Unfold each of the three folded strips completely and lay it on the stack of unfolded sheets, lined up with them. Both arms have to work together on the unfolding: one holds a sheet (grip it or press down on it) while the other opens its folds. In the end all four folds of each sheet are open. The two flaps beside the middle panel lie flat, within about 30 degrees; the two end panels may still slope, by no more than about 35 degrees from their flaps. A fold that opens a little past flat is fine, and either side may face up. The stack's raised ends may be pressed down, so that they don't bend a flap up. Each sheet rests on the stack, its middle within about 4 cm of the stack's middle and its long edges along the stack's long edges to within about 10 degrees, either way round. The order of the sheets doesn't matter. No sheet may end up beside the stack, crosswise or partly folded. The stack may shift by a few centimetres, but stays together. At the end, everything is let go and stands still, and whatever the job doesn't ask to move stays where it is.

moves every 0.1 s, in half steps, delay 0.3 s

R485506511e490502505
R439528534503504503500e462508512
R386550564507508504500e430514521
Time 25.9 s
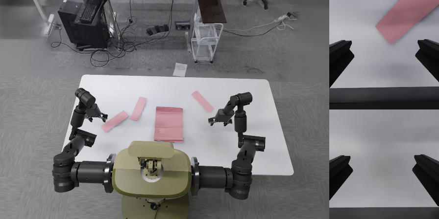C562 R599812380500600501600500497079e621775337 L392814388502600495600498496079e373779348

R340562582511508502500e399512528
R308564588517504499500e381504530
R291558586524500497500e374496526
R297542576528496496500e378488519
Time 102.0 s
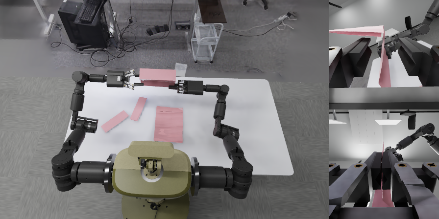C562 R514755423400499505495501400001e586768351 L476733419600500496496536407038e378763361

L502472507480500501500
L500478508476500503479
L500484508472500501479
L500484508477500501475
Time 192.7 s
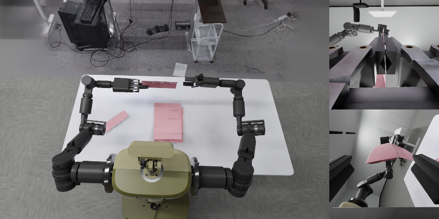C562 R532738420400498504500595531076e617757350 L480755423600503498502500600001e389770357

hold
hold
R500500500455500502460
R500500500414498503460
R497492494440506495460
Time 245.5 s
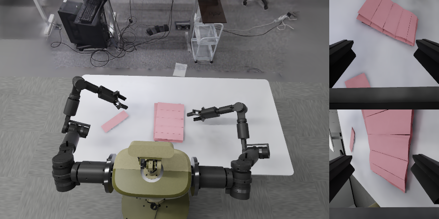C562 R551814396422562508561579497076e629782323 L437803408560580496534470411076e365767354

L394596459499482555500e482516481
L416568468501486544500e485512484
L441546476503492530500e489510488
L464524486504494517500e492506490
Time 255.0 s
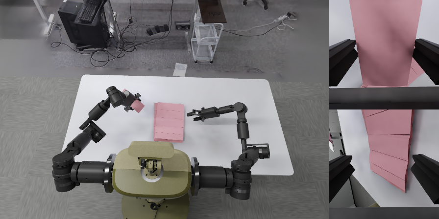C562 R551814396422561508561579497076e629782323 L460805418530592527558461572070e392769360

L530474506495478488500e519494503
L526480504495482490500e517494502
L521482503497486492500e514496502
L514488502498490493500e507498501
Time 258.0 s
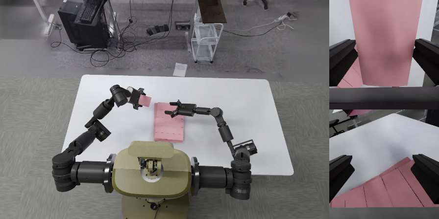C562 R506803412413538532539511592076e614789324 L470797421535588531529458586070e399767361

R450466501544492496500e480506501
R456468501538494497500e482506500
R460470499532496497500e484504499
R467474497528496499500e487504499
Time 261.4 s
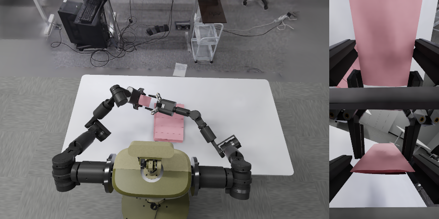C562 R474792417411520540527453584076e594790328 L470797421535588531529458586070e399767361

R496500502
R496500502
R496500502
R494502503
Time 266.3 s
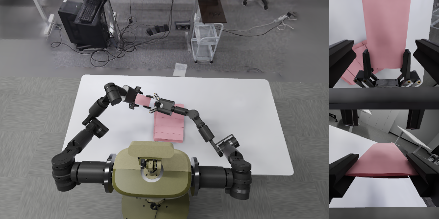C562 R472793418410520540527453584062e592790329 L466787416536588530533458585075e396762364

L490508496499522499500e491502498
L490508496497524497500e490502499
L491508498497526497500e490500499
L491508495498528496500e489502498
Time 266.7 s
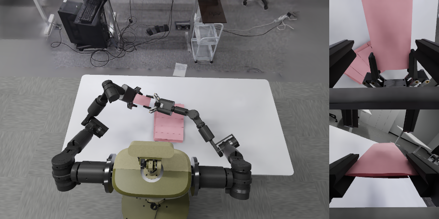C562 R472793418410520540527453584062e592790329 L464788416539589523545459580075e394762363

L491504495501528493500e489504498
L491502495501530490500e487504496
L494500495502532489500e489502498
L495496493504532487500e489502498
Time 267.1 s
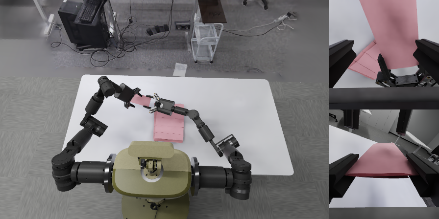C562 R472793418410520540527453584062e592790329 L462790415546588514559458569075e392762363

L495492493505534483500e487502496
L495490493507534480500e487502496
L496486496509532478500e487504496
L497480497511532475500e487502496
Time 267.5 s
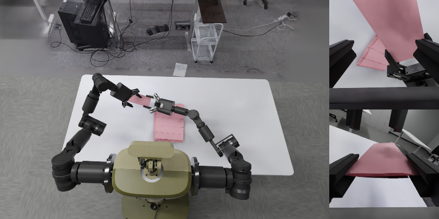C562 R472793418410520540527453584062e592790329 L461790413556583503571450551075e390763362

L497476497514530475500e487502496
L499472499517528472500e487504496
L497468500520528469500e488504495
L496464502522526469500e488504495
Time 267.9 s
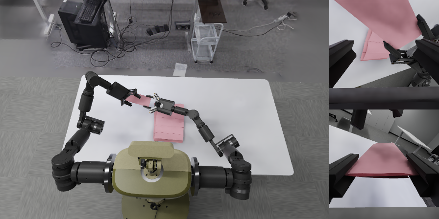C562 R472793418410520540527453584062e592790329 L460786412569572494571435528075e387764361

L494460503522522469500e488502495
L493458505524520468500e490502496
L492456506527518467500e490504496
L490454508527514467500e490504496
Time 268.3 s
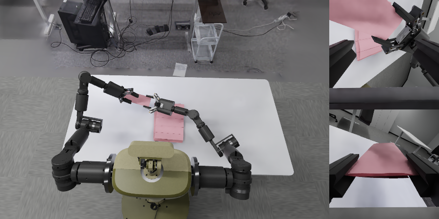C562 R472793418410520540527453584062e592790329 L459779412582556490557418502075e385764361

L488454511529512467500e490504496
L486454512529510467500e491502495
L484454512527506470500e493502496
L482454511528504472500e493502496
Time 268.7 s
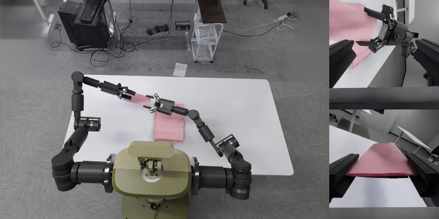C562 R472793418410520540527453584062e592790329 L457769414592538489534409477075e383765360

L482456511528502474500e493502496
L482458511526502475500e494500497
L482462511523500478500e494500497
L481464510520498481500e494502497
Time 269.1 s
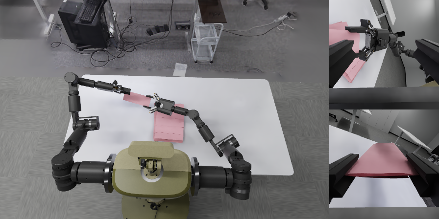C562 R472793418410520540527453584062e592790329 L454760416598520491514411457075e381765359

L482468508520498483500e494502497
L485476508516498485500e496500499
L488480508514498488500e499500499
L490484505510498492500e499500499
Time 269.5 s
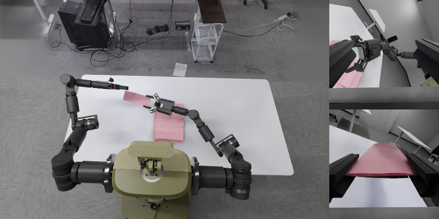C562 R472793418410520540527453584062e592790329 L450753418600507493502418443075e380766359

L494490503504498496500e499500499
L499496501e499500499
hold
hold
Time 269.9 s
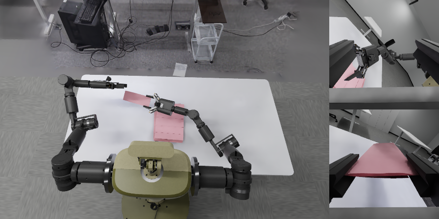C562 R472793418410520540527453584062e592790329 L449750419600501495498422438075e380766358

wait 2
R504498501e501498501
R521492503501494499500e509494508
R541480505501488499500e516488515
R560460508504484501500e524482521
R577442502510478504500e531476525
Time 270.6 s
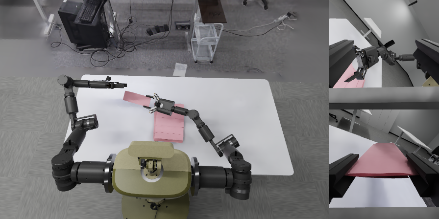C562 R473792417409520537524452585062e593789330 L449749419600500495497422438075e380766358

R589420494513474506500e534472528
R595400484518474510500e537470528
R598388475523474513500e537470525
R596390468526476516500e534472522
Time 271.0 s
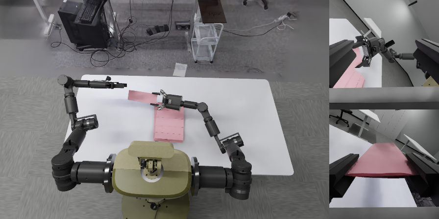C562 R488780417404516524512447584062e598785335 L449749419600500495497422437075e379766358

R586400467525480514500e529474518
R571422469520484510500e522480514
R543454479513490506500e513486509
R515482492506496503500e506496503
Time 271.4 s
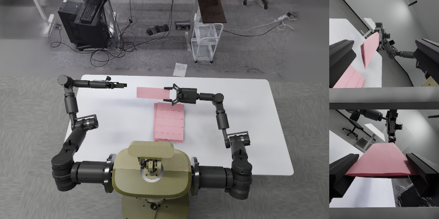C562 R508758411400503508504433574062e605779339 L449749419600500495497422437075e379766358

R503496500
hold
hold
hold
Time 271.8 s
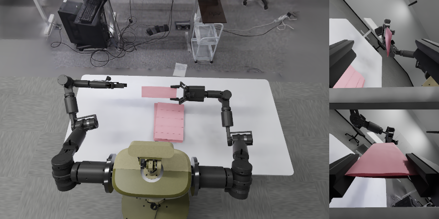C562 R513751409400500504503429570062e607777341 L449749419600500495497422437075e381767358

L538504499e523508499
L610504497e566524495
L626500492e577526492
L566498492e541512496
L514500499
hold
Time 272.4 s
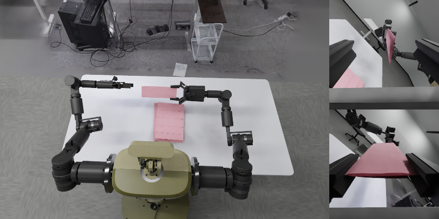C562 R513751409400500504503429570062e607777341 L465749418600500495497422437075e387769357

hold
hold
L502498504503500500460
L506496508506500500460
L508494512506498500460
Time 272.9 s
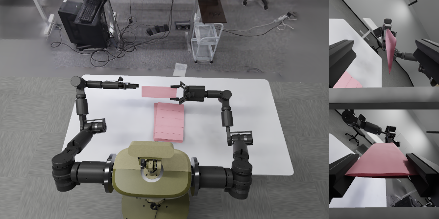C562 R513751409400500504503429570062e607777341 L467749418600500495497422437075e391770357

L509494511504498501460
L508496510504498501471
L506496511506498500485
L516498506
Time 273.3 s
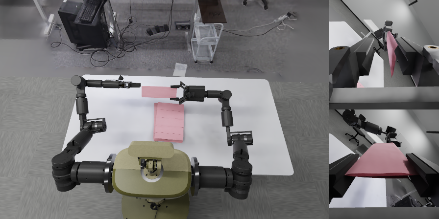C562 R513751409400500504503429570062e607777341 L468748420600501496498425434015e391769358

L527498500
L530498497
L528498499
L517500499
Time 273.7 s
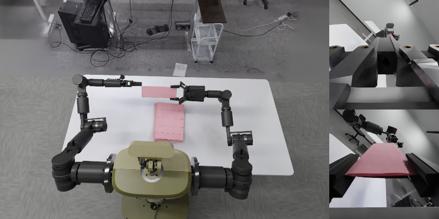C562 R513751409400500504503429570062e607777341 L472748421600500497498426432000e393769358

L507494493
L502488486
L501496484e490512493
L499508489e485512492
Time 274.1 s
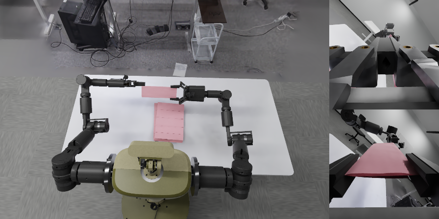C562 R513751409400500504503429570062e607777341 L475747421600501497499426432000e395770358

L498512490
L501512490
L501514499486500501500
L499516507470500500500
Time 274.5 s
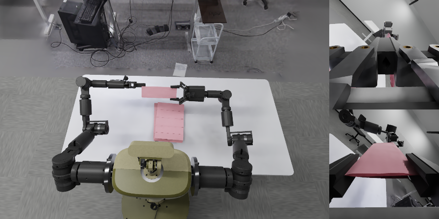C562 R513751408400500504503429570062e607777341 L475748418600501497499426432000e394772356

L499516507467502500500
L500518506466500502500
L500518506466500502500
L500520506469500502500
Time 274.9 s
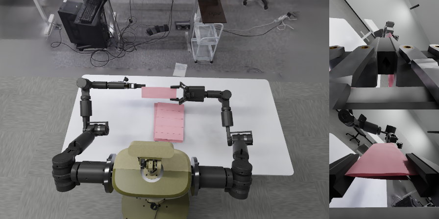C562 R513752408400501504502429570062e607777341 L475750419600500497498416446000e394773355

L500520503467500500500
L500520500467500500500e487504496
L500520500467500500500e487504496
L500520500469500502500
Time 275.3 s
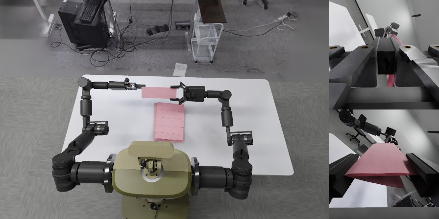C562 R513752408400501504502429570062e607777341 L475754420600500497499405469000e393773356

L500520497469500502500
L500520497466500502500
L498520496466500502500
L500518494467500500500
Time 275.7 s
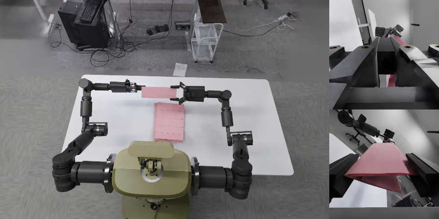C562 R513752408400500504502429570062e607777341 L476758420600500497500400493000e392774355

L503512508482500500500
L504506522
L504498522
L506496511500500500528
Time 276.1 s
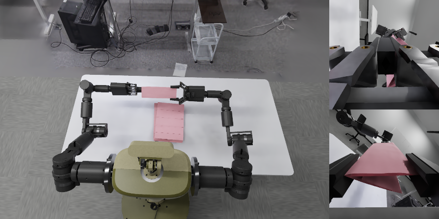C562 R513752408400500504502429570062e607777341 L476762420600500497501401514000e392774354

L507494504500500500528
L507494501500500500525
L510492501500500500507
L507494493
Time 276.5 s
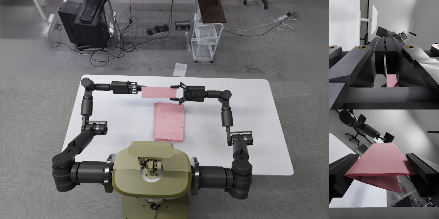C562 R513752408400500504502429570062e607777341 L476762423600500497501401514020e392772356

L503496484
L502498483
L502498486
L502498489
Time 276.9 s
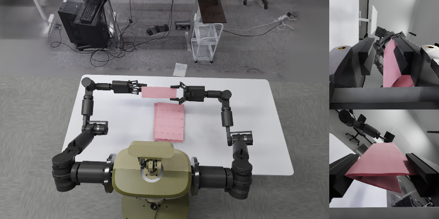C562 R513752408400500504502429570062e607777341 L478760422600500497501401514026e393772356

L502500489e490510493
L502500489e488510492
L501500490
L501498490
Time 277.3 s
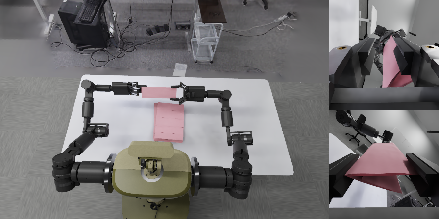C562 R513752408400500504502429570062e607777341 L479760419600500497501401514026e393775354

L501498490
L500500492
L501500493
L503500494
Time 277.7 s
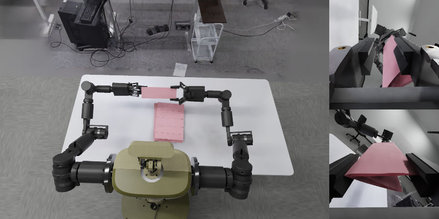C562 R513752408400500503502429570062e607777341 L478759418600500498501401515026e392777352

L501500496
L500500494
L500498494
L501498496
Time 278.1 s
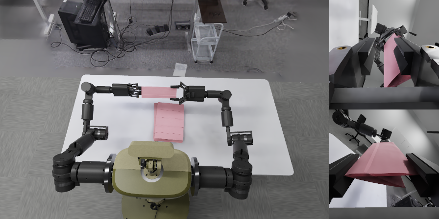C562 R513752408400500504503429570062e607777341 L479759416600500498501401514026e392778351

L501500496
L501500493
L500500494
L501500496e489502498
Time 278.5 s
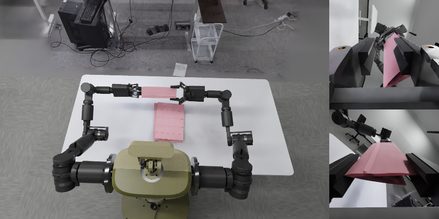C562 R513752408400500504503429570062e607777341 L479759415600500498501401514026e392779351

L501498496e489502498
L500498494
L500500497500500500473
L500500500500500500473
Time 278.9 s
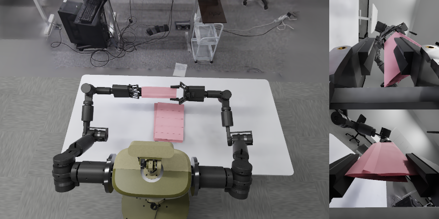C562 R513752408400500504502429570062e607777341 L479759414600501497501401514026e392780350

L500500500500500500483
hold
hold
hold
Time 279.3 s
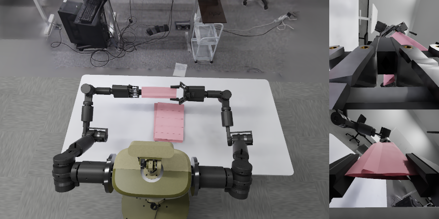C562 R513752408400500504502429570062e607777341 L479759413600501497501401514000e391780350

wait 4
L500500500500500500540
L500500500500500500540
L500500500500500500540
L500500500500500500525
L500500500500500500511
L500500500500500500505
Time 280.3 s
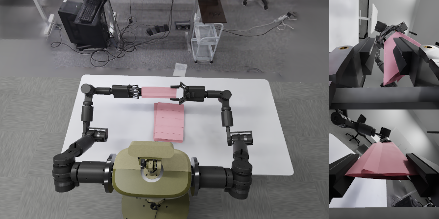C562 R513752408400500504502429570062e607777341 L479759413600501497501401514038e391780350

hold
hold
hold
hold
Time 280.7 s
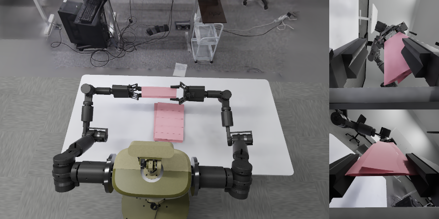C562 R513752408400500504502429570062e607777341 L479759413600501497501401514047e390780350

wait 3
L475502501e485496502
L427502504e456492504
L417500503e452490503
L456498501e476494503
L490498499
hold
hold
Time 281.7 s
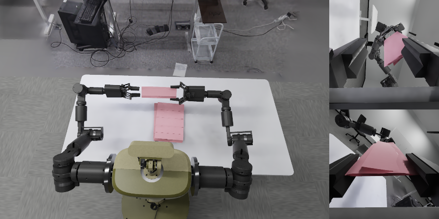C562 R513752408400500504502429570062e607777341 L466759414600501498501401514047e385779350

hold
L500498500504500501500e500496503
L500494503514500499500e503494506
L499490507528500499500e508490510
L498484509538500499500e511486512
L498478509547500499500e512484514
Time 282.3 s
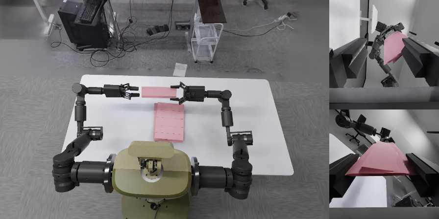C562 R513752408400500504502429570062e607777341 L466758414600500497501400509047e385779350

L500476508552500499500e514482515
L500476508552502499500e515482516
L500476508552502499500e515480516
L500476508548500497500e513484512
